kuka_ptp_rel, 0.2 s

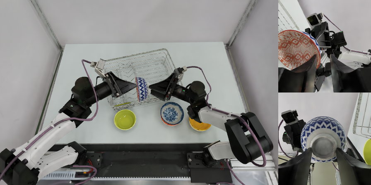R joints 23 79 28 55 -41 87, 262 -40 244, 42 90 7, 13 1 -99, 48. L joints -33 56 43 10 23 -58, 234 46 317, 56 -82 -4, -41 -32 86, 26. Camera -176 -5 945, 51 3 -86, 1 -100 -3

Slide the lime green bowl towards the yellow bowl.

R: PTP_REL {A1 -0.16, A2 -0.01, A3 0.39, A4 -0.87, A5 -0.11, A6 -0.44}
R: GRIP(4.9)
L: PTP_REL {A1 3.67, A2 -3.70, A3 0.64, A4 -6.93, A5 2.60, A6 2.00}
L: GRIP(26.4)
